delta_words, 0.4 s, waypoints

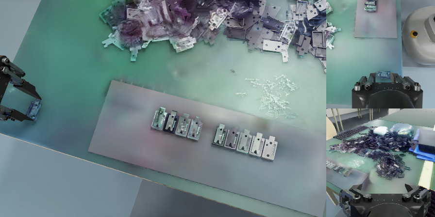R 327 535 -19, -16 58 80, 98 0 20, 103. L -268 679 201, 29 95 -8, -28 0 -96, 37. Camera 697, -7 96 28, 100 7 0

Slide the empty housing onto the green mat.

L left 5 down 9 away 2 tipaway 0 close 2
